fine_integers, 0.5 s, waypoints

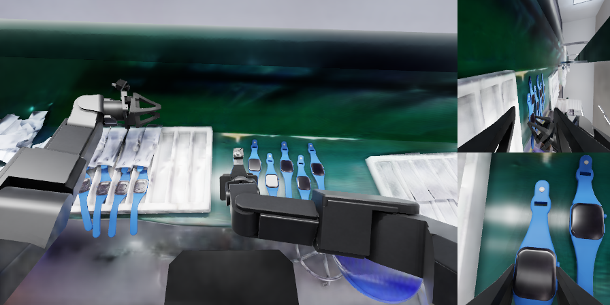R 456 -7 35, 55 4 -83, 4 -100 -2, 41. L 639 236 148, 27 -91 -31, -8 -35 93, 42. Base. Camera 220 24 625, 50 -1 -87, -1 -100 1
45616,-678,3482,-29806,-478,-8975,4147,63897,23564,14755,19003,1037,3132,4222,0,0,0

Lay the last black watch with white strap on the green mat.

45838,-803,2706,-29810,-802,-8945,5686,63901,23559,14780,18989,1022,3152,4403,0,0,-2
